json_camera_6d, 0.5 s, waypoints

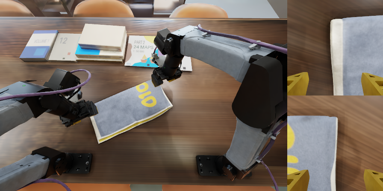R 93 -65 575, -11 44 89, 90 -35 27, 61. L -241 87 508, 11 36 93, 90 -42 6, 61. Camera 554, 0 -41 -91
{"right": {"position": [0.093, -0.065, 0.575], "rotation": [-0.428, -0.831, 0.356, 0.898, -0.345, 0.274], "gripper": 0.061}, "left": {"position": [-0.241, 0.087, 0.508], "rotation": [-0.413, -0.830, 0.375, 0.904, -0.423, 0.059], "gripper": 0.061}}

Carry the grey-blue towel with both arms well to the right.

{"right": {"position": [0.088, -0.051, 0.588], "rotation": [-0.428, -0.819, 0.383, 0.896, -0.327, 0.302], "gripper": 0.060}, "left": {"position": [-0.236, 0.088, 0.520], "rotation": [-0.430, -0.824, 0.368, 0.893, -0.449, 0.038], "gripper": 0.060}}
